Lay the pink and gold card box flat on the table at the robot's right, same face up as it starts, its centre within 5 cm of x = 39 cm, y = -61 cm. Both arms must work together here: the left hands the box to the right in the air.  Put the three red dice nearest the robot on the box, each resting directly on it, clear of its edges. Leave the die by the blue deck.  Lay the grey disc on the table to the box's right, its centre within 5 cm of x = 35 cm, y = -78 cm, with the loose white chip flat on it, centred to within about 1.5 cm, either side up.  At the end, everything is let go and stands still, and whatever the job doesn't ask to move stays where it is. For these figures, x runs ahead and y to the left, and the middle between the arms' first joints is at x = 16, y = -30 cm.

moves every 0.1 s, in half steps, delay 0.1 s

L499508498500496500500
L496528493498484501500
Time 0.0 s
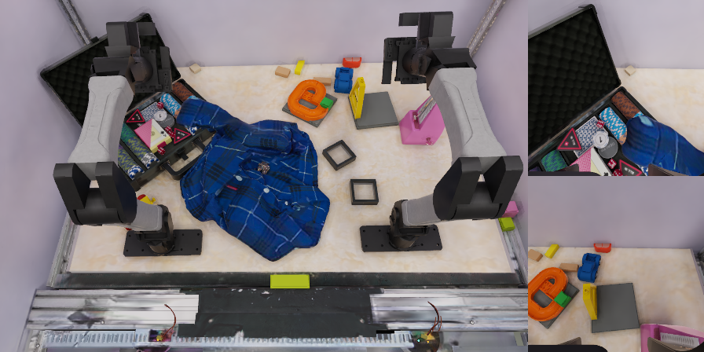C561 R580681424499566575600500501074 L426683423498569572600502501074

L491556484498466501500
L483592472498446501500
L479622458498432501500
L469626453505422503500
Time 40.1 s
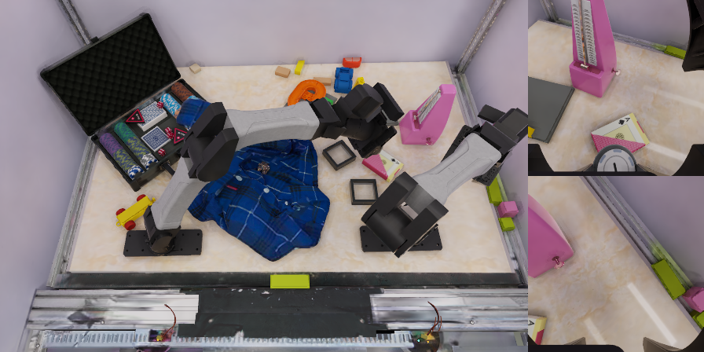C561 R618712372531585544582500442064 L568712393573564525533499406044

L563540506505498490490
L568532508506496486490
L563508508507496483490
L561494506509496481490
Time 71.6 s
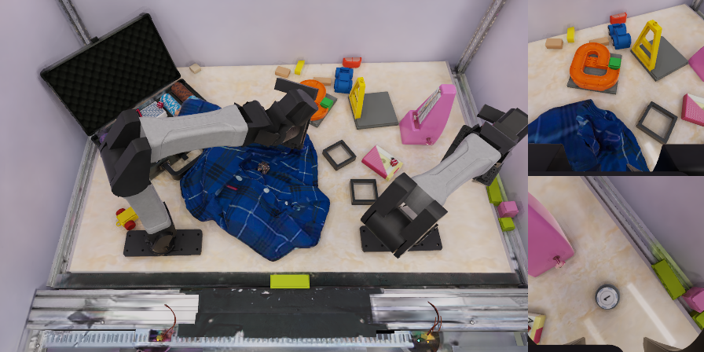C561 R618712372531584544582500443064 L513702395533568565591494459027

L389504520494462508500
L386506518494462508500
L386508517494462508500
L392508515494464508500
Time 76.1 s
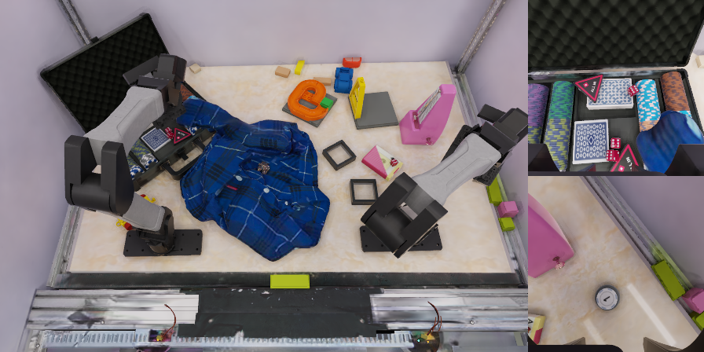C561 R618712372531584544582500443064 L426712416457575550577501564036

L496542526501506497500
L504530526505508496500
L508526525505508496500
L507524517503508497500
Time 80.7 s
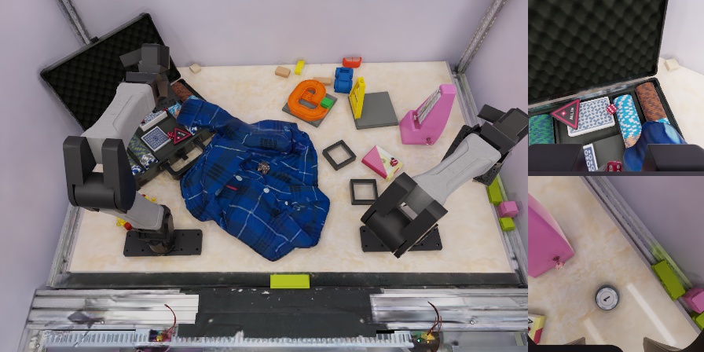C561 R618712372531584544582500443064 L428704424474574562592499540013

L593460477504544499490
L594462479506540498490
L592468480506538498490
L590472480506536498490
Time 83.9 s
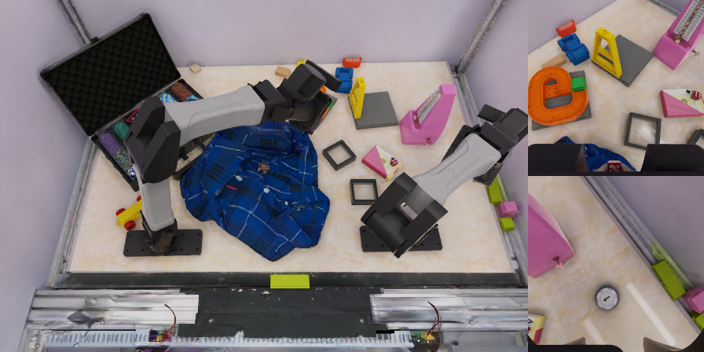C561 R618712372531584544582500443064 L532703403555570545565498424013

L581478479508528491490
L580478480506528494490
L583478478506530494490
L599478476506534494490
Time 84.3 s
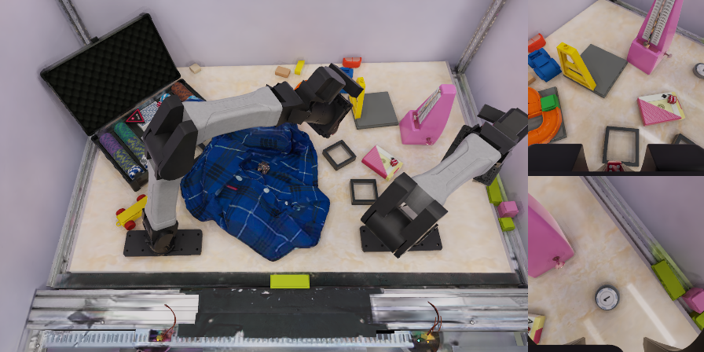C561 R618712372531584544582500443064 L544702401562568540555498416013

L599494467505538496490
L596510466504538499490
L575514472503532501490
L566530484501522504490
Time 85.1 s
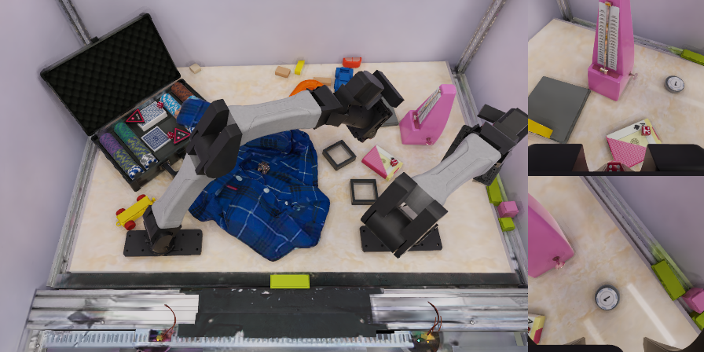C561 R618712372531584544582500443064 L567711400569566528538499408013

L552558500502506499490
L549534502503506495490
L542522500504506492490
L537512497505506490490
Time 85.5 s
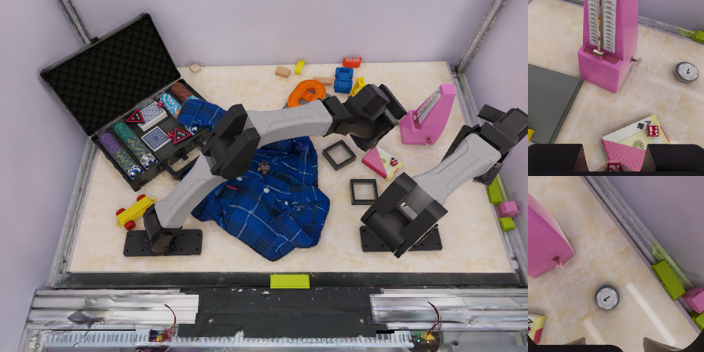C561 R618712372531584544582500443064 L570723401566570526538499407013

L539506498507506487490
L537510497505506490490
L529520493504506492490
L525524492503506495490
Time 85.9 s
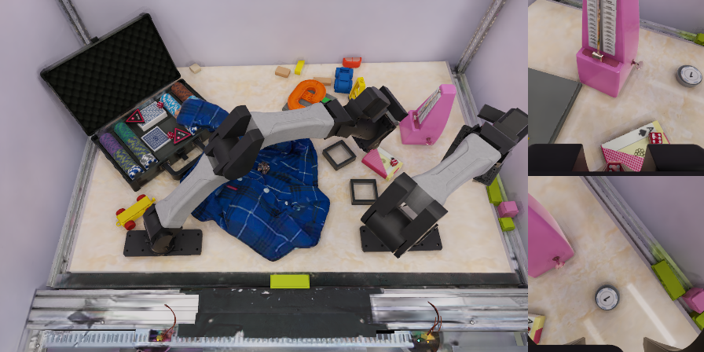C561 R618712372531584544582500443064 L573725402568568527538499407013

L524520490503506495490
L520516490503506495490
L519520488503506497490
L517526488501506497490
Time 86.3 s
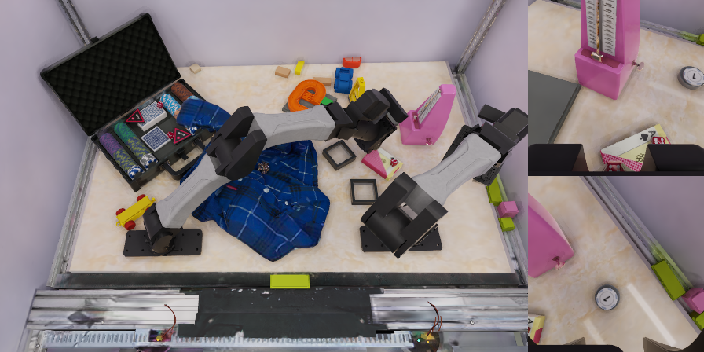C561 R618712372531584544582500443064 L574726403570566528538499407013

L515532487502506499490
L512532486501506502490
L510528484501506502490
L510522484
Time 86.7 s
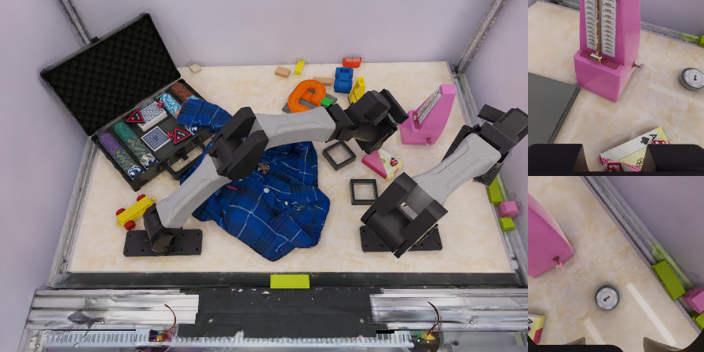C561 R618712372531584544582500443064 L575728403570566528538499407013

L510516484
L510516486
L510516486
L509516487
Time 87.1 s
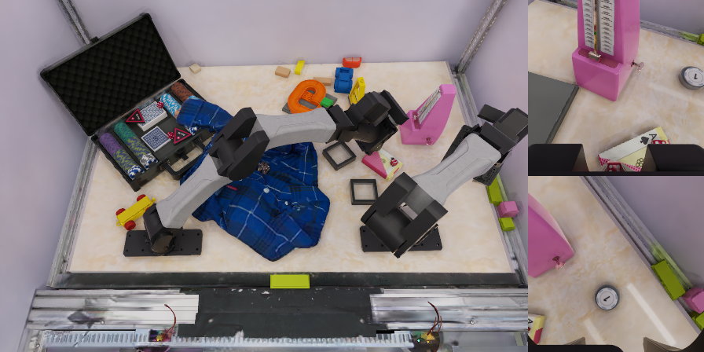C561 R618712372531584544582500443064 L576728402570566528537500407013

L503512491
L501506496
hold
L499498504
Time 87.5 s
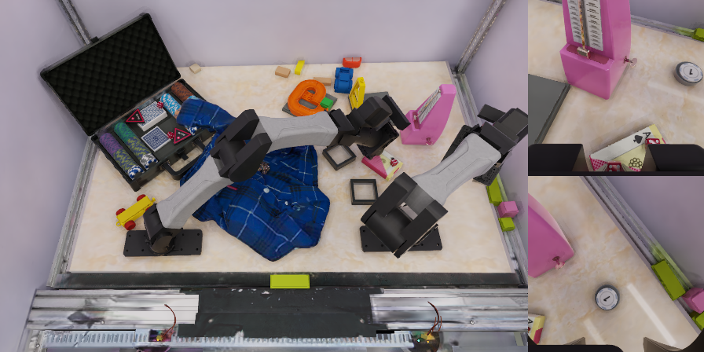C561 R618712372531584544582500443064 L576730400570566526535500406013

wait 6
L499506503
L498510501
L500510500500500500515
L498510501500500500515
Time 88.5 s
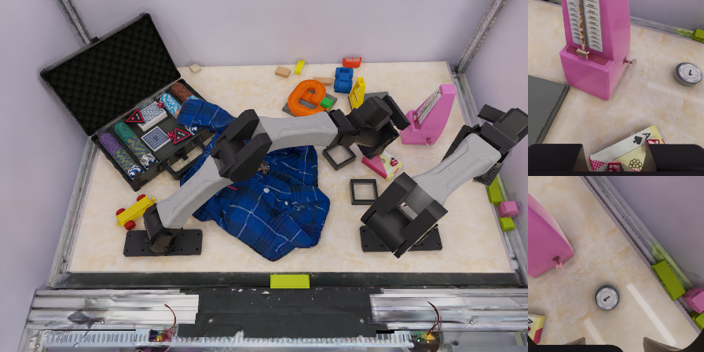C561 R618712372531584544582500443064 L576730400571566526535500406013

L500506500500500500515
hold
hold
hold
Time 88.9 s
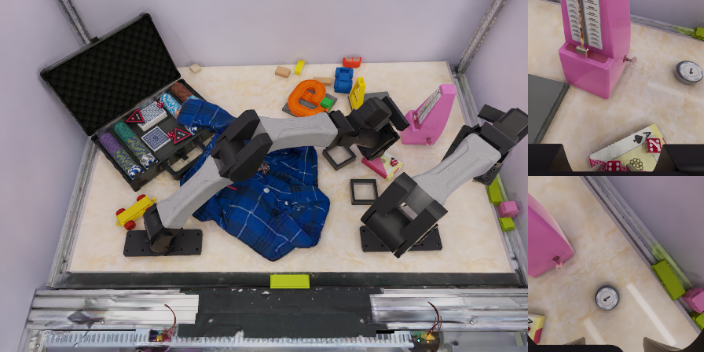C561 R618712372531584544582500443064 L577731400571566526535500406027

hold
L493468498
L486434496
L469414489499498503500
L453392483
L436374476498498501500
L425364473499496498500
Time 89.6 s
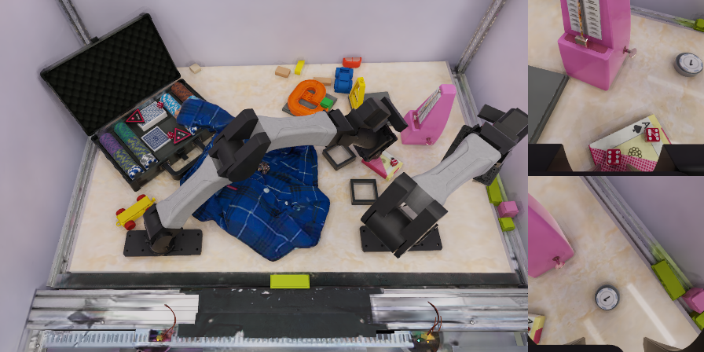C561 R618712372531584544582500443064 L571728398567570525535500406027

L427372473499496498500
L419392475498496501500
L412412479497494503500
L404428480496494508500
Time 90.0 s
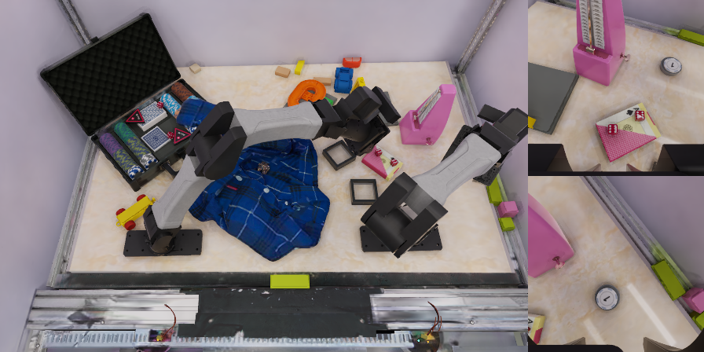C561 R618712372531584544582500443064 L562716394568569525535500406027

L396432490494492508500
L395432499494490508500
L394434503494490508500
L392440508494492508500
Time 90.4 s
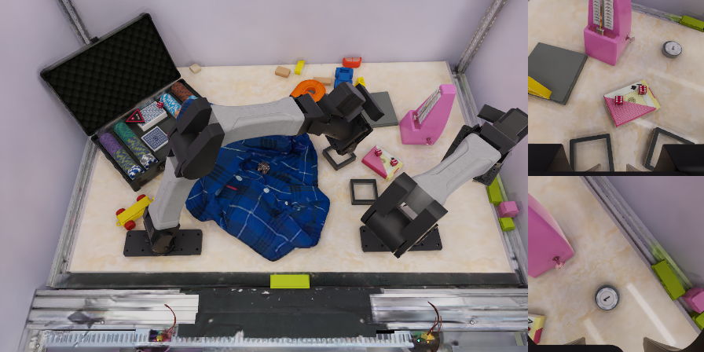C561 R618712372531584544582500443064 L549712394563574525538499408027

L389448507494494508500
L391454507495494510500
L390458509495496510500
L392458508495496510500
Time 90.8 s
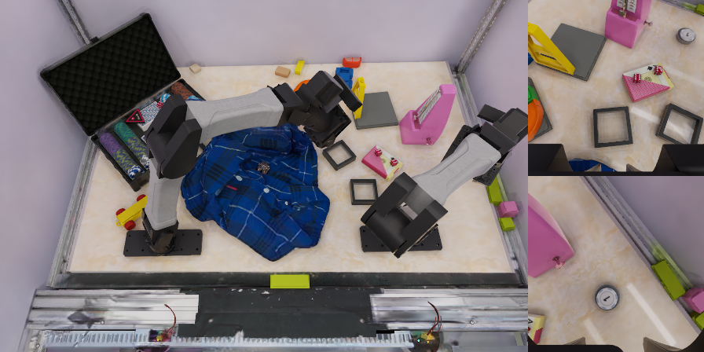C561 R618712372531584544582500443064 L534709397558577525542498409027

L391460507495496510500
L391460507495496510500
L390462505495496510500
L390464503495496510500
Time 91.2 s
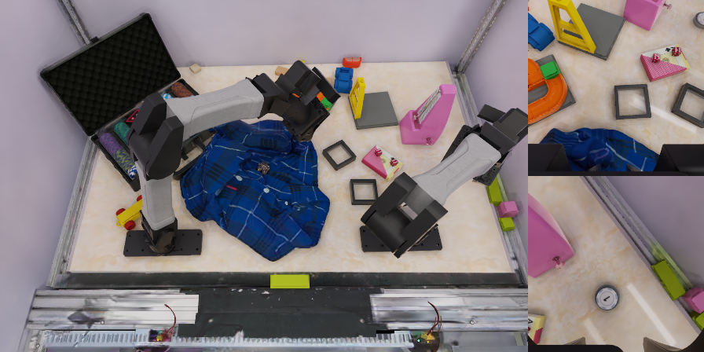C561 R618712372531584544582500443064 L520708400553581525545498411027

L388464503495498510500
L387464501495498510500
L391466500495498510500
L392466496493498511500
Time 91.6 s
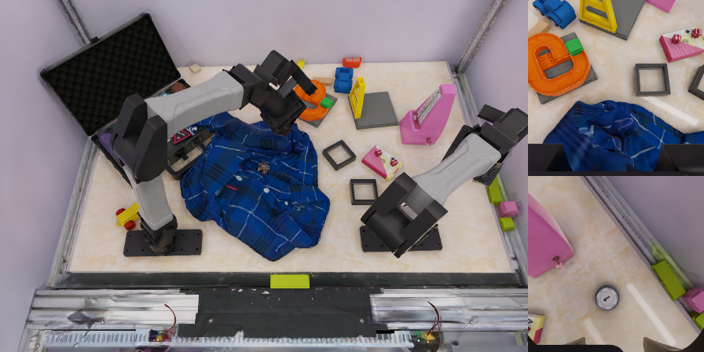C561 R618712372531584544582500443064 L505706404548584524549497413027

L392468496493500511500
L393470493493500511500
L391470492493500513500
L392470489493500513500
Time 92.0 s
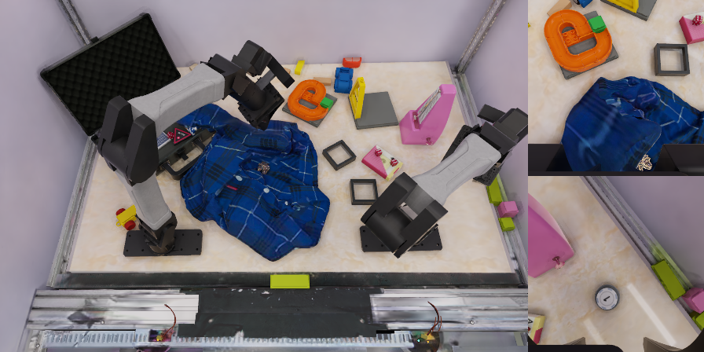C561 R618712372531584544582500443064 L491705408543587523551497414027

L398470490493500511500
L398470490495500510500
L398470490495500510500
L400470489495500510500
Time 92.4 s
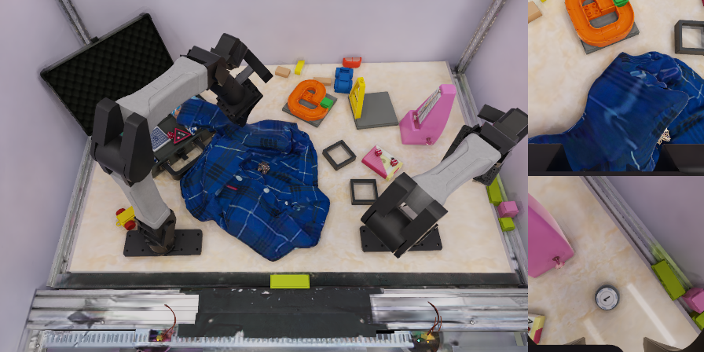C561 R618712372531584544582500443064 L476705411538590520554497416027

L398470490495500510500
L400472489495500510500
L403470492497500509500
L406472494499500509500
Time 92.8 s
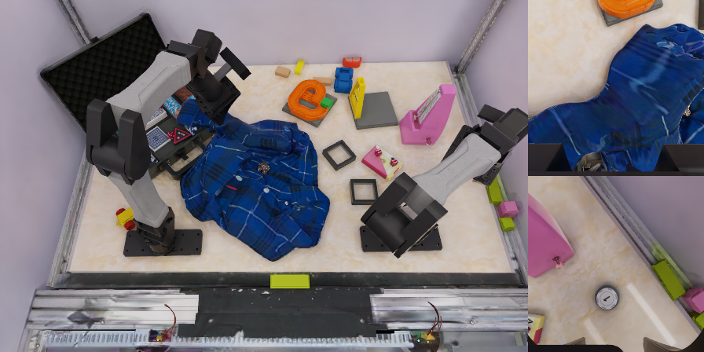C561 R618712372531584544582500443064 L461706412532593517557496418027

L406474495499502509500
L409476497499502509500
L409478497497502509500
L411482498497502509500
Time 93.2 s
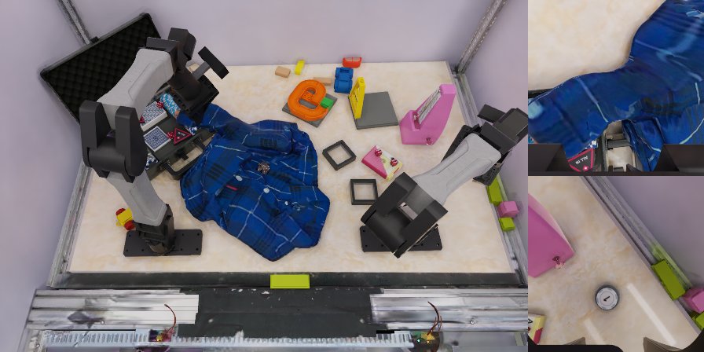C561 R618712372531584544582500443064 L446707414527595516559497419027

L416484501497502509500
L440482502499502509500
L450482501499502509500
L454478502500502508500
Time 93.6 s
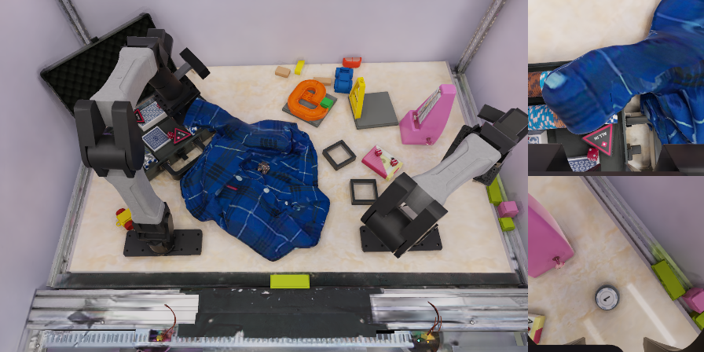C561 R618712372531584544582500443064 L436708414525596514559496419027

L453478502500500508500
L453478502500498508500
L461478502500500508500
L466478500500500508500
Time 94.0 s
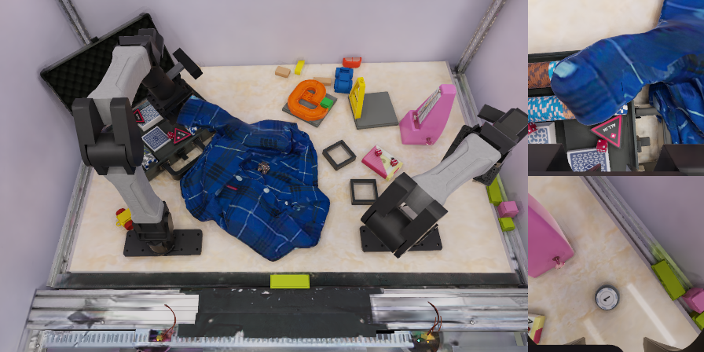C561 R618712372531584544582500443064 L431709415524596513559496420027

L466478500500500508500
L466476500499498509500
L466476500499498511500
L468476499501498510500
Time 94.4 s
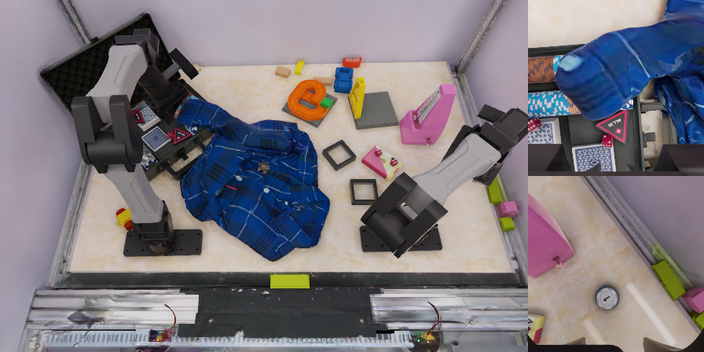C561 R618712372531584544582500443064 L428709416523596512559496420027

L474476496500498508500
L479476494500498508500
L482476495500498506500
L486476494500498506500
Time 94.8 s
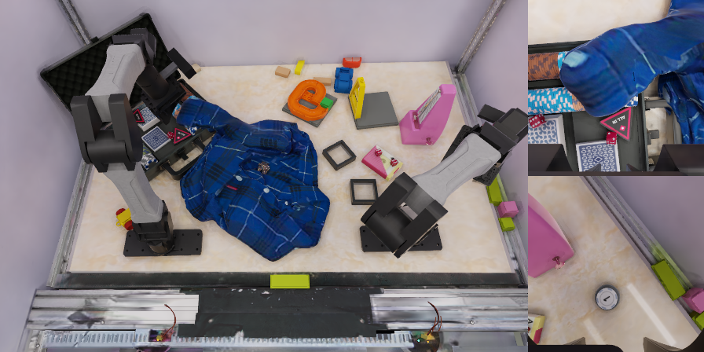C561 R618712372531584544582500443064 L427709416523597512559496420027

L486476494500498506500
L486476494500498506500
L486478496502498506500
L491484497
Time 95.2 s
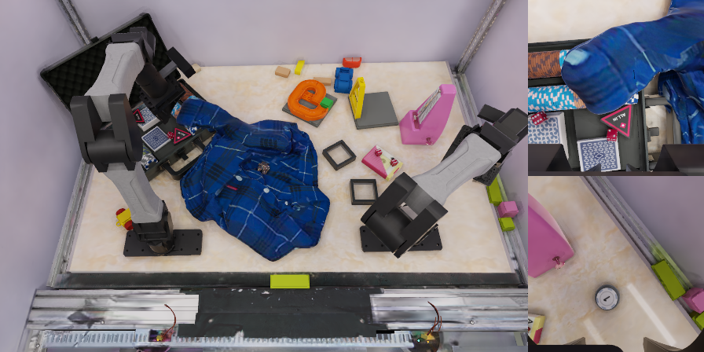C561 R618712372531584544582500443064 L426708416521597512560497420027

L494490495
L499492498
L501492502
L501492502
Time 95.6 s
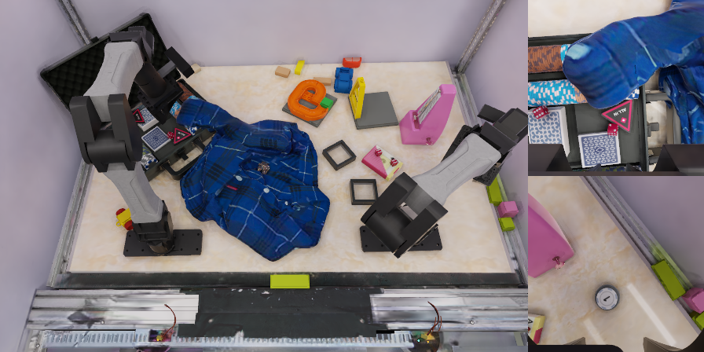C561 R618712372531584544582500443064 L425707415520597511560497420027

L501492504
L501492502
L501492502
L501494502
L501496502
hold
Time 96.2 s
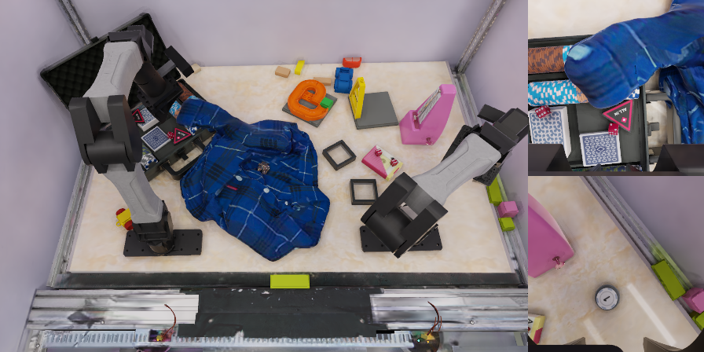C561 R618712372531584544582500443064 L425706415520597512560498420027

hold
hold
L501522502492502496509
L501544502486504490509
L499564503479506486505
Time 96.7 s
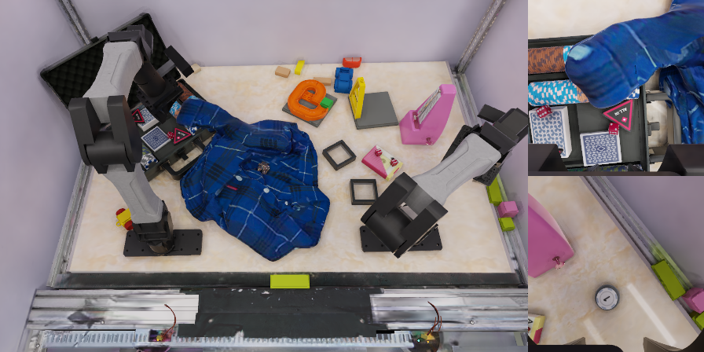C561 R618712372531584544582500443064 L425706415520597512560498420037

L503584503473506481500
L511572501476506482500
L517562501485506486500
L521554502493504490500
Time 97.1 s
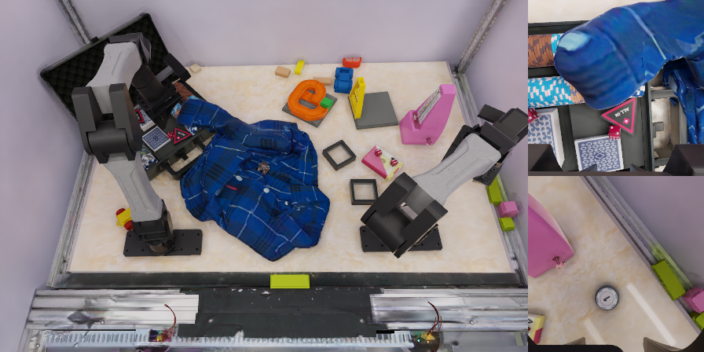C561 R618712372531584544582500443064 L423715416525597503558488419035

L520548502495502491500
L521558500493502492500
L520562498491502492500
L520558498491502492500
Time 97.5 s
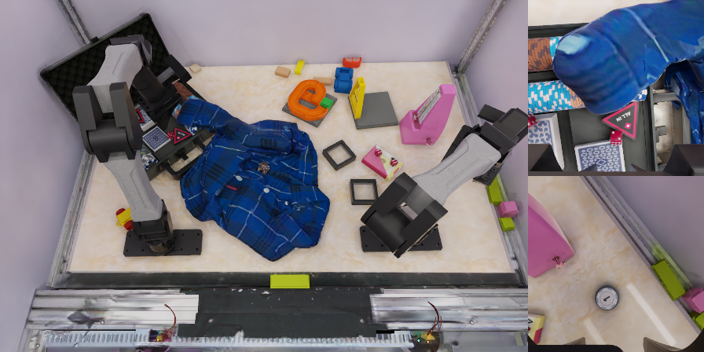C561 R618712372531584544582500443064 L424717417525597504558488419035

L520558496491502492500
L520558496491502492500
L519556494489502493500
L519556494489502493500
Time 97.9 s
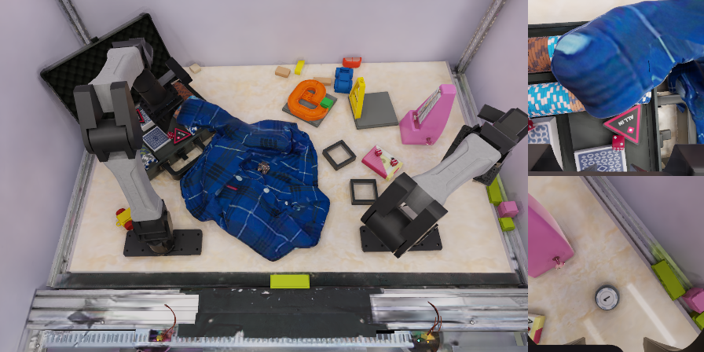C561 R618712372531584544582500443064 L424719417525597505558489419035

L521556493490502495500
L520558492490502495500
L522558491489502493500
L522552491489502493500
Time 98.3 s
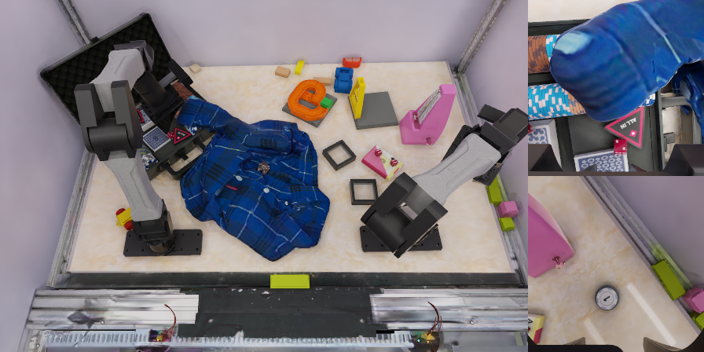C561 R618712372531584544582500443064 L424721418525597505558489419035

L520548492489502493500
L522544491489502493500
L522544489489502493500
L522542489489502493500
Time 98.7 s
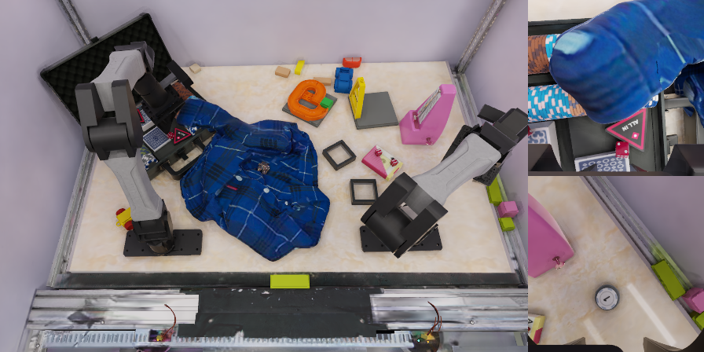C561 R618712372531584544582500443064 L424722418525597505558489419035

L521542487487502493500
L519536488490502495500
L513522494495500497500
L506506500
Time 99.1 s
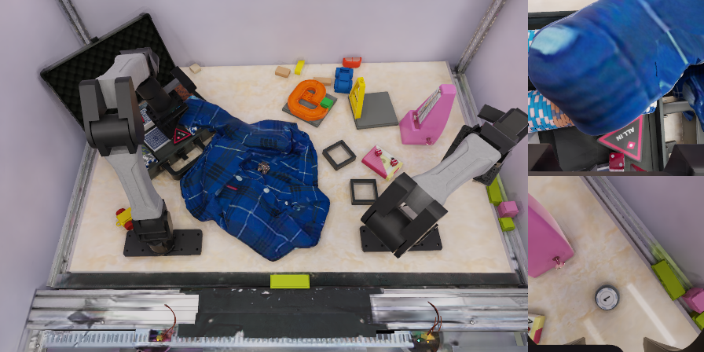C561 R618712372531584544582500443064 L426728416528596499556483419035

L501498504
hold
hold
hold
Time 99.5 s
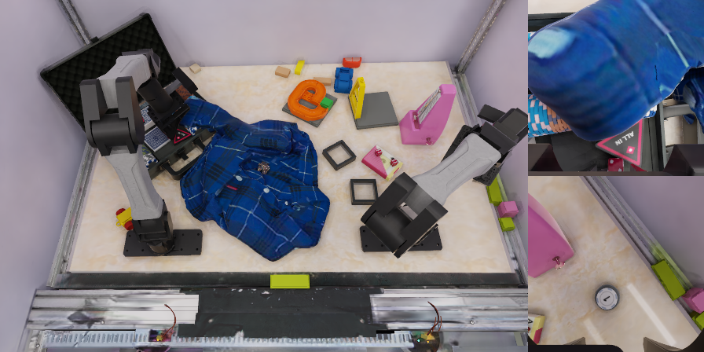C561 R618712372531584544582500443064 L426728417528596500556484419035

hold
L499498498500500500465
L500498500500500500465
L500498500500500500479
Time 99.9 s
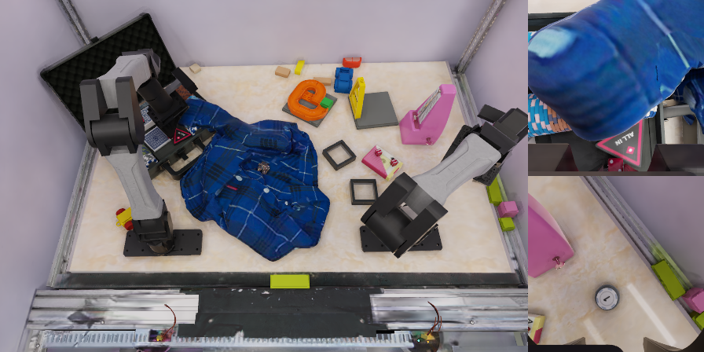C561 R618712372531584544582500443064 L426728417528596500557484419013

L500498500500500500488
L500498500500500500488
L500498500500500500488
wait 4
L499452503
L499408504
L502372508
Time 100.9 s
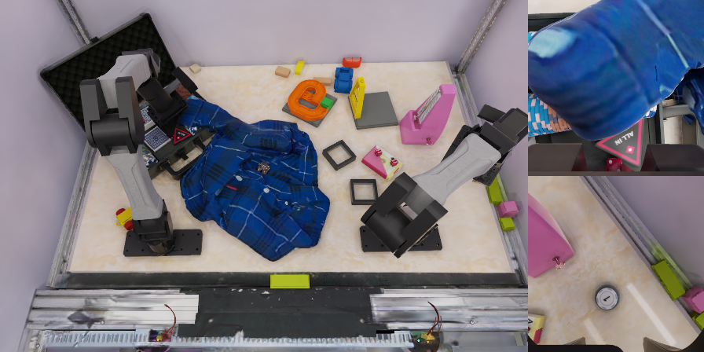C561 R618712372531584544582500443064 L426724417528596500557483419013

L506358505
L518382484
L530408468493502498490
L546434459494502494490
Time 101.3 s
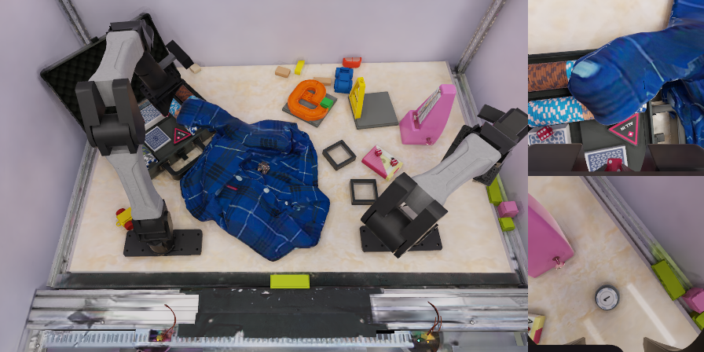C561 R618712372531584544582500443064 L428707421528596504556487418013

L555444462498502488490
L570452470508502485490
L582458475514502483490
L586470473516502483490
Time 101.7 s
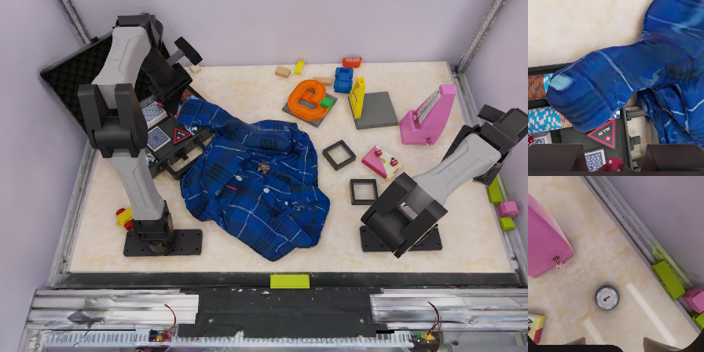C561 R618712372531584544582500443064 L438702417533594503553484417013

L590482478515502481490
L589490489517500480490
L591490495519500480490
L593488496521498479490
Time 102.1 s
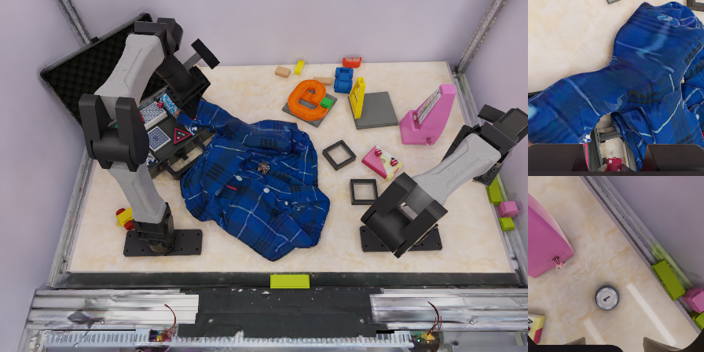C561 R618712372531584544582500443064 L452701412540591505549483415013

L596486498521498479490
L596484498523498478490
L596484500523498478490
L594484500521498479490
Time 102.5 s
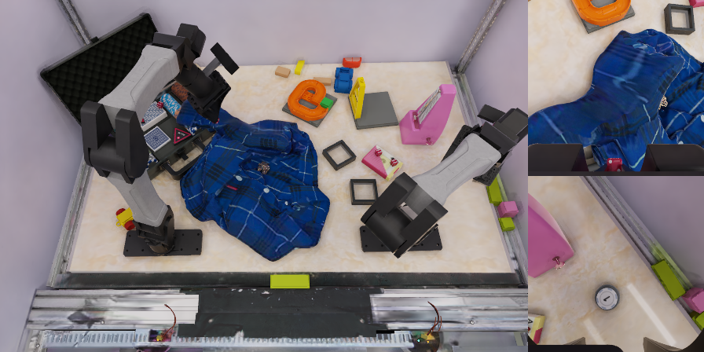C561 R618712372531584544582500443064 L467701408548587510546485412013

L594484500520498477490
L594484500520498477490
L594484498520498477490
L596480500522498476490
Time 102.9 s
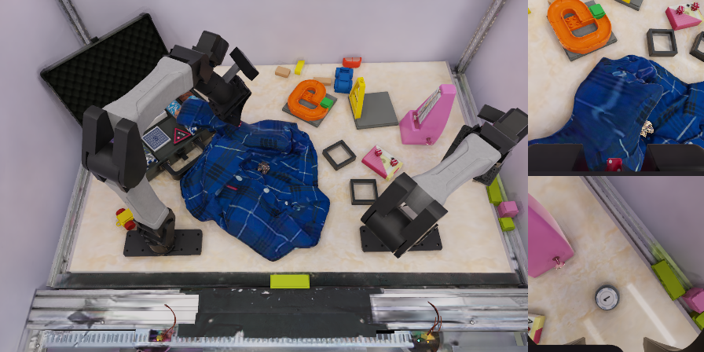C561 R618712372531584544582500443064 L482702406555582513542486410013

L565480507519496481490
L564480510519494481490
L568480508520494483490
L582482502521496481490
